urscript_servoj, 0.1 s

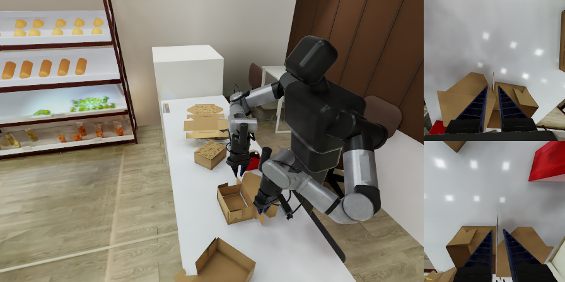R joints -65 -36 57 -107 -64 94 73, 316 -42 84, 3 0 -100, -100 -9 -3, 26. L joints -32 54 -30 -126 60 101 -75, 290 198 83, 3 -1 -100, 96 28 2, 25. Camera 658 762 879, -20 -80 -56, -97 24 1
servoj([-1.1303, -0.6228, 1.0000, -1.8714, -1.1135, 1.6399, 1.2760]) # right
rq_move(192) # right
servoj([-0.5605, 0.9494, -0.5225, -2.1984, 1.0545, 1.7594, -1.3161]) # left
rq_move(193) # left

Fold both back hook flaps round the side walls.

servoj([-1.1416, -0.6278, 1.0664, -1.8600, -1.1067, 1.5801, 1.3036]) # right
rq_move(255) # right
servoj([-0.5607, 0.9849, -0.5815, -2.1803, 1.0372, 1.6898, -1.3061]) # left
rq_move(255) # left
